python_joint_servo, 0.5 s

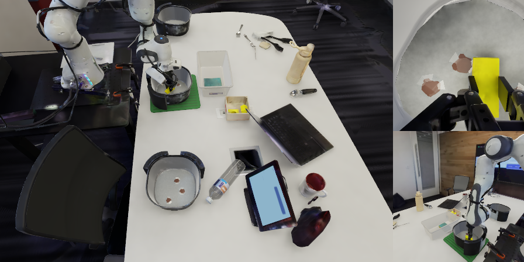R joints 1 43 1 -143 8 186 -45, 412 3 48, 1 0 -100, -62 79 -1, 28. Camera 443 -1034 1120, 7 55 -83, 99 -13 0
arm.servo_j([0.012, 0.749, 0.017, -2.492, 0.137, 3.254, -0.791])
arm.gripper.move(0.028)

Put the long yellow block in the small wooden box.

arm.servo_j([0.072, 0.329, -0.059, -2.642, 0.126, 2.973, -0.764])
arm.gripper.move(0.000)
